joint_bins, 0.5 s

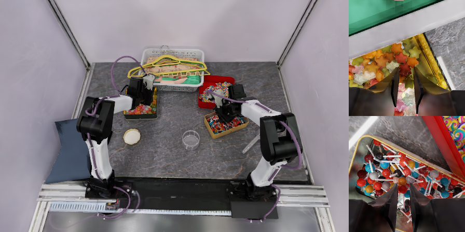R joints 11 99 58 -25 -17 -35, 344 -201 47, 33 38 -86, 76 -65 0, 16. L joints -14 116 67 6 7 7, 477 168 29, 67 -30 -68, -41 -91 0, 21. Camera -182 -24 989, 50 5 -87, 3 -100 -4

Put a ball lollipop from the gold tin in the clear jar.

128 128 128 129 127 128 14 128 129 127 131 127 128 15
